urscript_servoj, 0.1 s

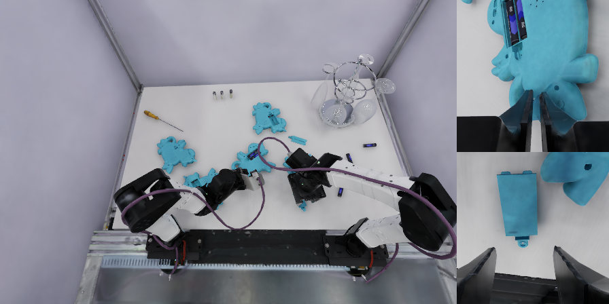R joints 44 80 45 -48 5 30, 147 -153 47, 13 3 -99, 24 -97 0, 48. L joints -51 87 16 44 -13 40, 263 78 45, 72 -54 -44, -67 -37 -65, 7. Camera -152 50 934, 48 8 -87, 4 -100 -6
servoj([0.7627, 1.3974, 0.7909, -0.8353, 0.0838, 0.5257]) # right
rq_move(114) # right
servoj([-0.8951, 1.5149, 0.2804, 0.7745, -0.2255, 0.7018]) # left
rq_move(235) # left

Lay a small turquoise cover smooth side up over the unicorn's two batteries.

servoj([0.7613, 1.4479, 0.7457, -0.6919, 0.0954, 0.4834]) # right
rq_move(115) # right
servoj([-0.8948, 1.5273, 0.2775, 0.6710, -0.2148, 0.6944]) # left
rq_move(233) # left
